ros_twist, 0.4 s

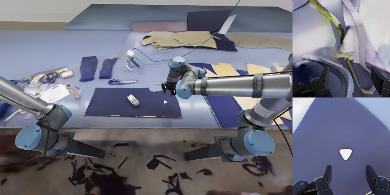R 379 -188 121, -1 0 -100, -58 -82 1, 54. L 358 1092 136, 9 -25 -97, -34 -92 20, 66. Camera -112 -14 770, 57 1 -82, 2 -100 1

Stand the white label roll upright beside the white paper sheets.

right_twist: {linear: {x: 0.000, y: 0.000, z: 0.000}, angular: {x: 0.00, y: 0.00, z: 0.00}}
right_gripper: {position: 0.054}
left_twist: {linear: {x: -0.022, y: 0.261, z: 0.007}, angular: {x: 0.54, y: 0.67, z: 0.54}}
left_gripper: {position: 0.066}
